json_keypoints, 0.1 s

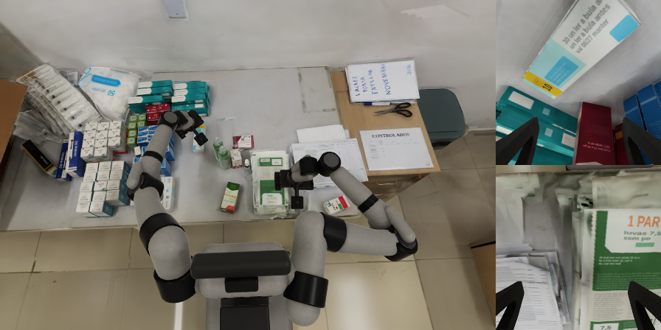R 314 -179 146, 1 1 -100, 1 100 1, 89. L 611 233 96, 29 10 -95, -62 78 -11, 70. Camera -41 -17 1161, 40 0 -91, -2 -100 -1
{"right": {"points": [312.5, -180.0, 266.3, 313.0, -233.7, 145.9, 314.4, -124.6, 146.7]}, "left": {"points": [576.1, 220.7, 210.6, 582.9, 267.9, 91.6, 638.8, 197.6, 101.2]}}

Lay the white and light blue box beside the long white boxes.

{"left": {"points": [566.2, 215.4, 203.0, 584.7, 267.7, 87.1, 629.8, 188.3, 94.8]}}
